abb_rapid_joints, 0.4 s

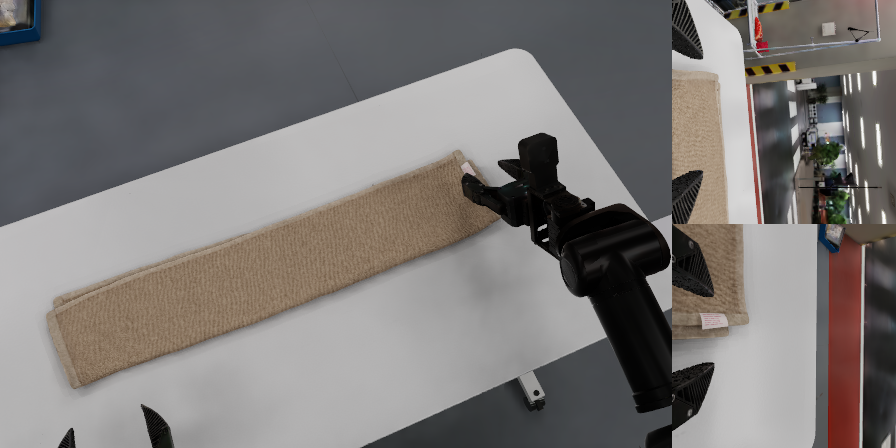R joints -16 -28 -1 -84 -25 42 5, 617 -415 49, 81 -1 -59, 0 -100 1, 61. L joints 28 0 12 -114 2 -5 -12, 442 289 120, 99 -3 -10, -4 -100 -6, 95. Camera 158 55 1064, 41 -16 -90, -38 -93 0
T_ROB_R: MoveAbsJ [-16.0,-28.2,-1.2,-84.4,-25.4,41.8,4.6], vmax, fine, tool0;
T_ROB_R: g_MoveTo 61.4;
T_ROB_L: MoveAbsJ [28.1,0.4,11.6,-113.8,1.7,-4.6,-12.3], vmax, fine, tool0;
T_ROB_L: g_MoveTo 94.6;

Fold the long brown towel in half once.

T_ROB_R: MoveAbsJ [-18.3,-27.1,0.6,-78.5,-24.0,38.0,5.8], vmax, fine, tool0;
T_ROB_R: g_MoveTo 45.6;
